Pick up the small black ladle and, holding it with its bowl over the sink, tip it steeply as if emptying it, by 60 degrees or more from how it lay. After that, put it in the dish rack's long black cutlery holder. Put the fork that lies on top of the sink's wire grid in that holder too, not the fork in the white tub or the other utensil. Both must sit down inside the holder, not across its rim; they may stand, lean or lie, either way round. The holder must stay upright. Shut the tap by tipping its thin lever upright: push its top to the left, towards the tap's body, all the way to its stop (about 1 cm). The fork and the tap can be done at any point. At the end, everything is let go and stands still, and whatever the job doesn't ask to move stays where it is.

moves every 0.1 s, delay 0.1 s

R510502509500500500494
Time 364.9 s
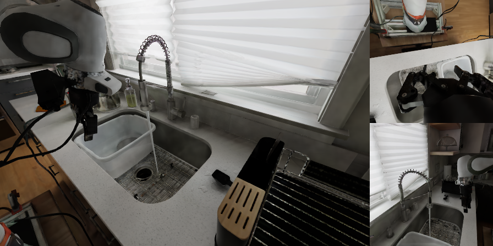C531 R419572357466594502438476575083e360489273

R521503517500500500494
R533504525500500500486
R542504530500499501491
R547504532500499501493
R537503525
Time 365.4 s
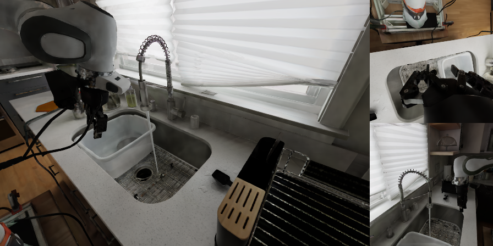C531 R426573362467594502439477575067e364488278

R538503524503498501490
R540502525505497501490
R544501527508496500493
R535499522506497501500
R536500524507497501491
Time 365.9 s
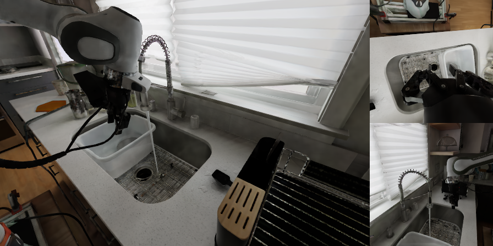C531 R440575370467594504437475573057e374485289

R538501526509497500491
R544501529510496500491
R535501523508497500500
R536502525508497500490
R538502528510497500490
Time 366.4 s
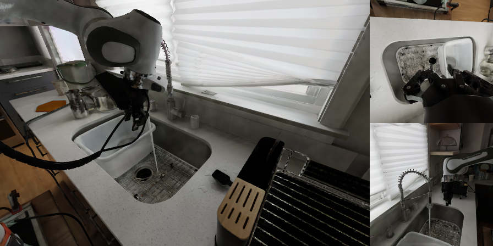C531 R452576377467594512435469569047e382486296

R543502531512497500493
R535502524509497500500
R537503525509497500490
R538503528510497499490
R543502533513497499490
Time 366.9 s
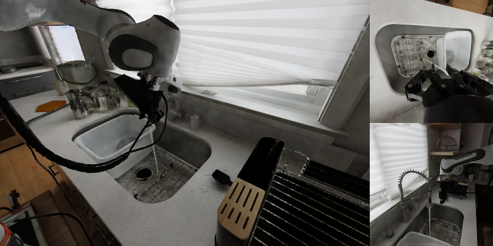C531 R463578385467592521433462564035e390487304

R535502525510498499500
R536503526510498500491
R537503529511498499491
R542503535514498499493
R534503527511498499500
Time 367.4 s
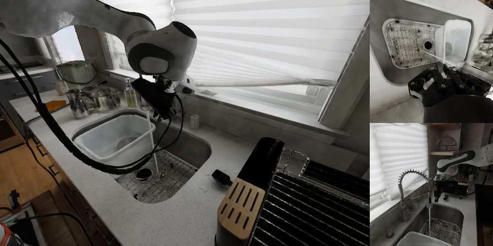C531 R474579395467589532432454557019e397491311

R535504529511498499490
R536504532512499499490
R539503538514499499493
R532503529511499499500
R532504531511499498491
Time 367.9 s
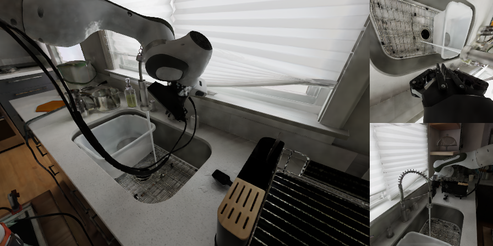C531 R484580405467583544432446550009e405495318

R533504536512499498491
R535503542515499498493
R529503533511499499500
R529505534512500499500
R529505538513500498500
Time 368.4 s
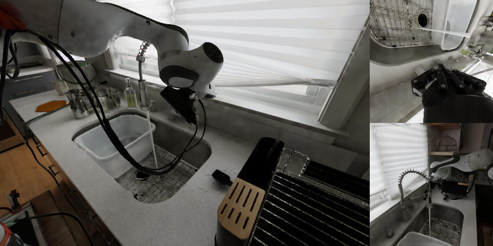C531 R493582416468577555431441542000e412501324

R531504544516500498500
R526503535512500498500
R525504535513500498500
R524503535513501498500
R523502536513501498500
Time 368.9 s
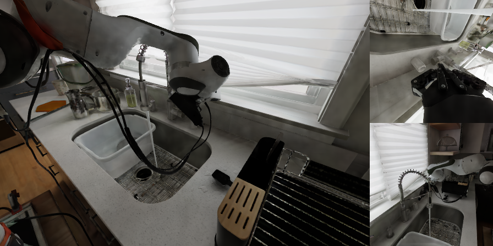C531 R499584428469568566431436534000e419508328

R521503533512501498500
R518502528510500498500
R515502524508500498500
R513500520507500498500
R512499518506501498500
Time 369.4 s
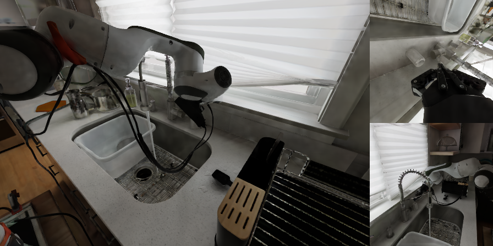C531 R503586438470561573431433528000e423514332

R510499516505501498500
R509499515505500499500
R509500514505500499500
R509500514505500499500
R509500511504500499500
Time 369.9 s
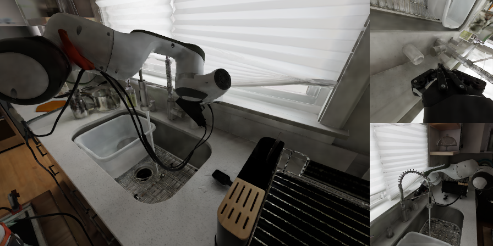C531 R504586442471559575431432526000e425516333

R508500508504500498500
R508499506503500498500
R507498505503500499500
R506497505503500499500
R506498504
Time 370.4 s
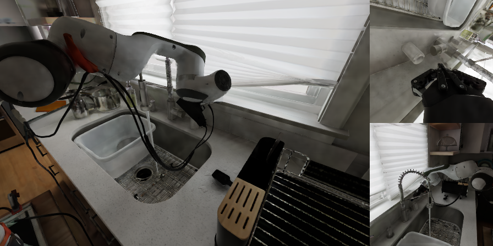C531 R505587443471558576431432525000e426518334

R505499503
R504500502
R502500502
hold
hold
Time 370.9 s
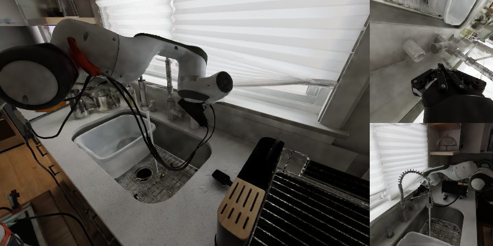C531 R507586444471557577430432524000e427519334

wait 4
R495500502
R490500506
R485499510
R481499512
R479500511
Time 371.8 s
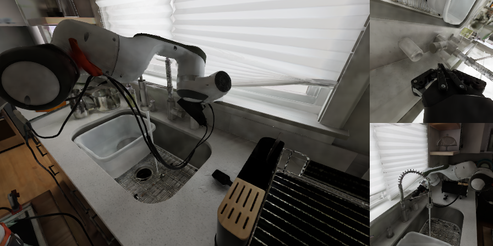C531 R505586447471556578430432523000e426519334

R478500509
R479499506
R481498503
R481497501
R481497501
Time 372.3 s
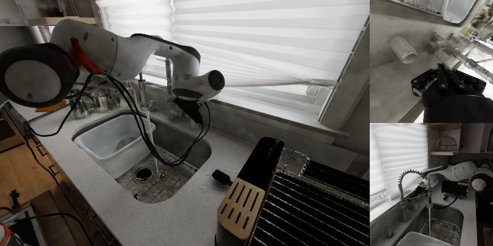C531 R502586451472556578429433523000e425518336

R481498500
R482498500
R487495487495503502500
R492492474491506502500
R494489460487509502500
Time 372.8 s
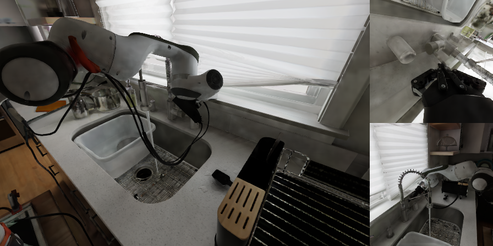C531 R501586451473557578430433524000e423517335

R496488447483511502500
R495487440482512502500
R492490451485509502500
R489492450485509502540
R488494448484510501540
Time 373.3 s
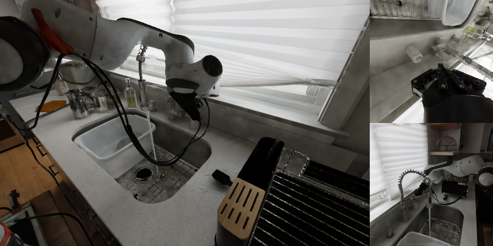C531 R504581438481567572434437540001e418508330

R489495443482511501540
R488495452486509501540
R487493450486510501533
R487493447485511501525
R487493442483512501517
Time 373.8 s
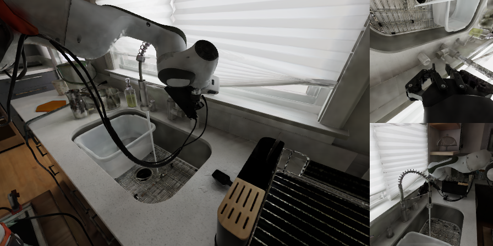C531 R504579424488577563438445556039e411501325

R486494452486510501509
R486493451487510501500
R486494448486510501500
R487494442484512501500
R487494452487510501500
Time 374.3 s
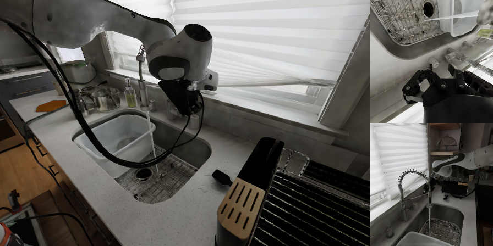C531 R504576408494586551445455570052e405496319

R486493451487510500500
R486494449486510500500
R486494443485512500500
R486495454488510501500
R486494452488510501500
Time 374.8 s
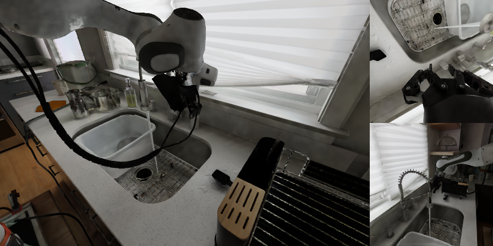C531 R504573393501593537453467582052e399492312

R485494449486510501500
R485494443484512501500
R485495454488509501500
R485494455488510501500
R485495455488509501500
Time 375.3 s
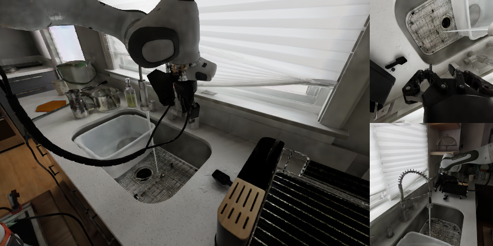C531 R504571379506597524461480590052e395489307

R486496454488510501500
R486496457489509501500
R487497462490508502500
R488497466491507502500
R489498470492507501500
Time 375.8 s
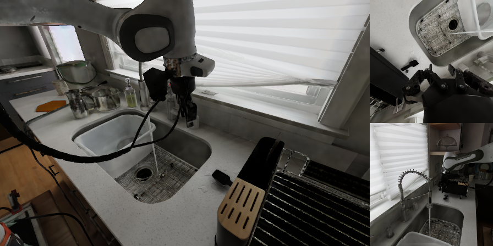C531 R503569369508599513468490594052e392488303

R490499472493506501500
R490499473493506501500
R490499474493505501500
R490499474494505501500
R490499475494505501500
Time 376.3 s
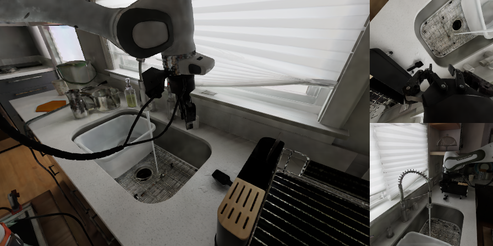C531 R502568364509599507472496596052e391488302

R490499478495505501500
R490499481496504502500
R489500483496503502500
R490500484496503502500
R491500484497503501500
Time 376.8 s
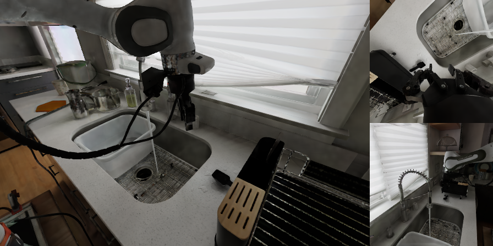C531 R502568362509599505474497596052e391487302

R491500484497503501500
R492499487498502501500
R493499491
R496500495
R498501499
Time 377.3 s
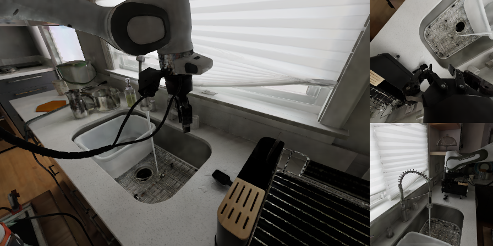C531 R500568358508600502476500597052e390487300

hold
R501501502
R502501502
R502500502
R502500502
R502500502
R502500502
R502500502
R502500502
R503500501
R503500501
R503500501
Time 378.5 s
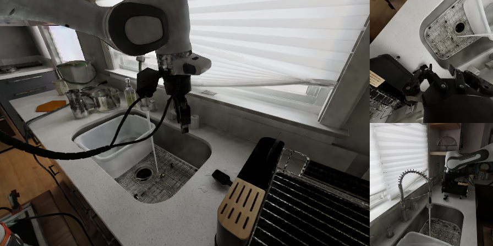C531 R499568358508600502476500597052e389487299

R503500501
R503500501
R502500501
R502500501
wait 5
R502503499499504498500
R504505499499509497500
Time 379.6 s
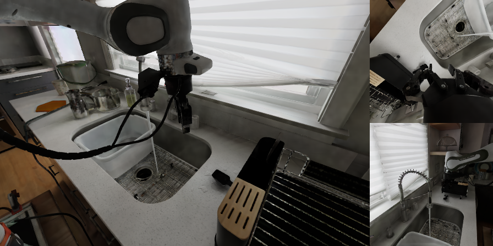C531 R500568358508600502476500597052e390487300

R507510498498515495506
R508514497497520493506
R509518496497523492509
R509520496497524491500
R510522496498525491507
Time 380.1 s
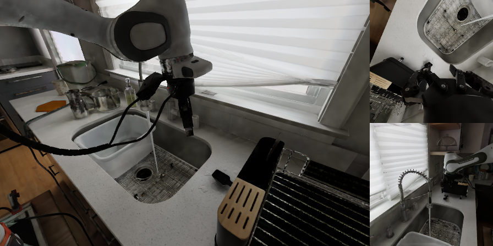C531 R505571357516599497497504600061e391487301

R511524496498525492500
R514527495499525492508
R517530493499525492500
R522535492499525492508
R525538489499525492500
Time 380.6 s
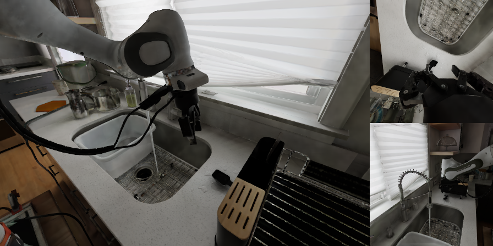C531 R511579356524596488528505596072e394489305

R519529490499518495500
R520528490500516496500
R521524490500514496500
R522522490500514496500
R520520490500512497500
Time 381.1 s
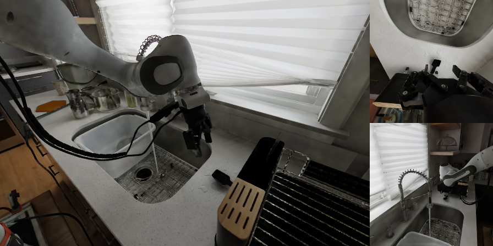C531 R518590354527595482549502587075e400491311

R516516493500509498500
R513513493500508498500
R511511493500507498500
R510509493500506498500
R509509493500505499500
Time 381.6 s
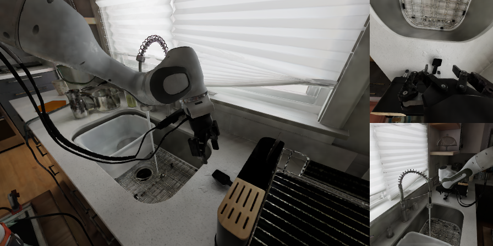C531 R523596352528594479558501582075e404494315

R509508493500505499500
R508508493500505499500
R508509493500505499500
R506507494500504499500
R505505495
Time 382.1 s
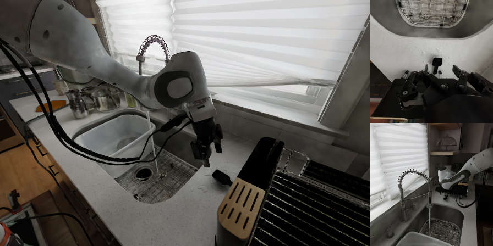C531 R526598351528593478562500579075e406495317

R503503495
R502501495
R502501495
R501501495
R501501496
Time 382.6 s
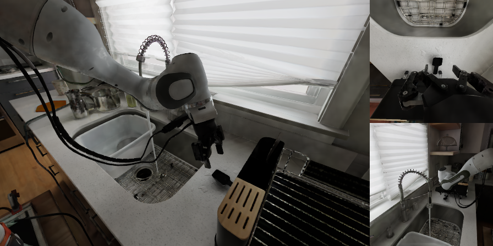C531 R526599351528593477563500578075e407496317

hold
hold
R498501502
R498501502
hold
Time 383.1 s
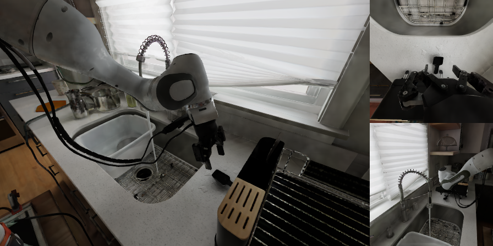C531 R527599350528593477563500577075e407496317

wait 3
R502511497
R505521496
R508533493
R510540492
R509539492
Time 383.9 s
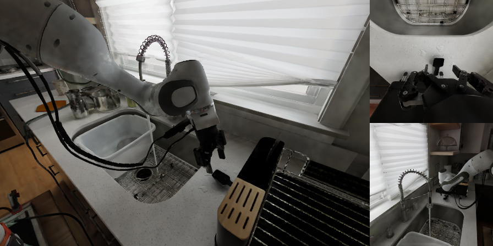C531 R528605349528593477563500578075e409498318

R508534494
R506524496
R504516498
R503509500
R502505501
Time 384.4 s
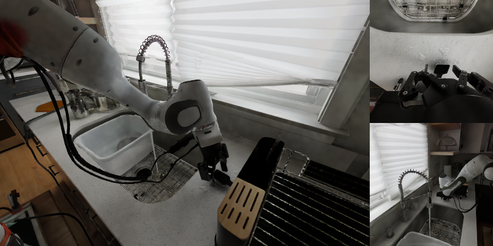C531 R531616346528593476563501578075e415502322

R501502502502501501460
R501501502502501501460
R500500502502501501460
R500500503502500501460
R500500503502500501460
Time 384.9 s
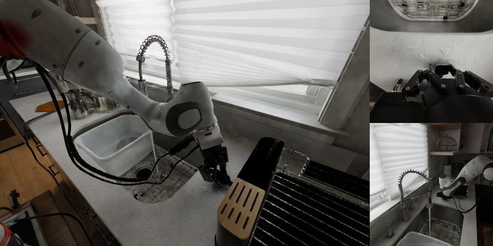C531 R531617345528593476563501578051e415502322

R500500503502500501460
R500500503502500501460
R500501502501500501460
R499501501500499501460
hold
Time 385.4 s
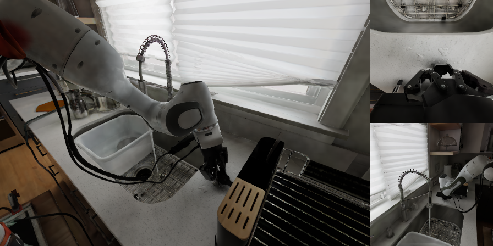C531 R532617346528593477564500577043e415502322

hold
hold
hold
R496499503
R493496506
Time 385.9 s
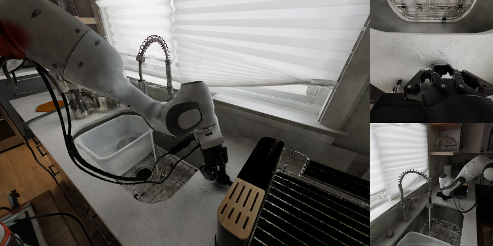C531 R532617346528593477563500578043e415502322

R486496511
R480496515
R475496516
R472496518
R473496516
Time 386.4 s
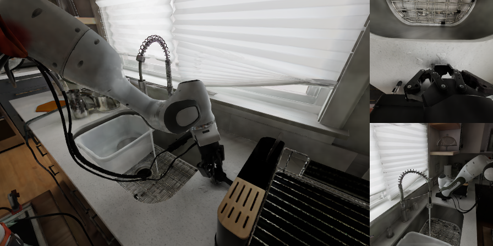C531 R529617350527594478562501578043e414502323

R475496513
R480496505
R484496499499503499490
R487495495499503499532
R489495494499503499532
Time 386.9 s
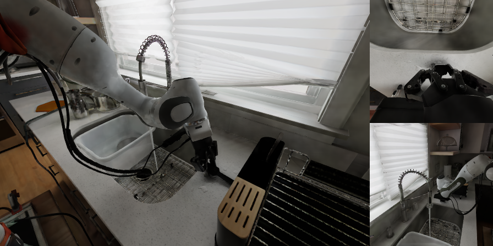C531 R524617356527594479561500579043e412501323

R489496494499503499532
R490494495499503499525
R492493496499502499517
R493492496499502498509
R495493496
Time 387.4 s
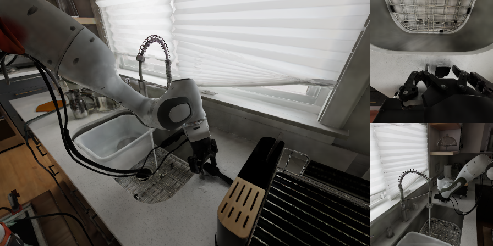C531 R523617355527594478562500578074e411500323

R496496496
R499498497
hold
R502501499
R503502500
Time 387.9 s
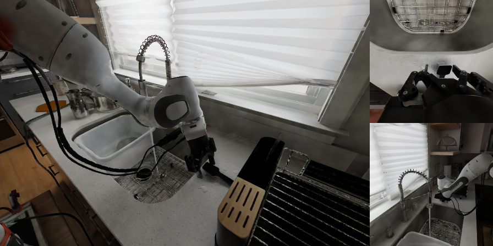C531 R521615354528593478563500577075e409498321

R503501500
R502501500
R500490503
R497479505
R504475499500500501500
R512473493
R523478483502499502500
R530485478502498503500
